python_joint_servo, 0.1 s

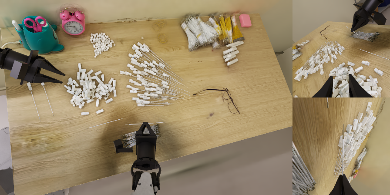R joints -30 -57 64 92 50 6 3, 605 -211 59, 66 56 -50, 20 51 84, 0. L joints -13 29 -16 -109 -4 -9 32, 474 74 134, 55 -82 -16, -78 -44 -44, 21. Camera 407 -173 776, 35 5 -94, 72 -65 24
right.servo_j([-0.518, -1.002, 1.116, 1.611, 0.868, 0.107, 0.056])
right.gripper.move(0.000)
left.servo_j([-0.222, 0.513, -0.275, -1.905, -0.066, -0.160, 0.566])
left.gripper.move(0.021)

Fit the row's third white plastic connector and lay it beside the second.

left.servo_j([-0.168, 0.452, -0.345, -1.879, 0.058, -0.012, 0.372])
left.gripper.move(0.022)
